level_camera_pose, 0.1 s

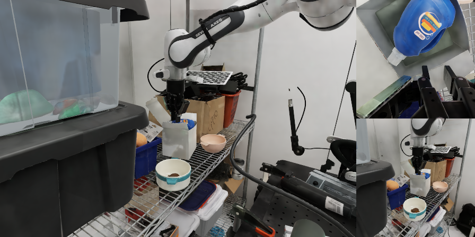R -10 274 857, 0 100 1, 67 1 -74, 26. Camera 453, 0 30 95, 100 0 0
R497568464500600501567501426026

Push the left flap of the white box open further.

R496571462500600500563499423026
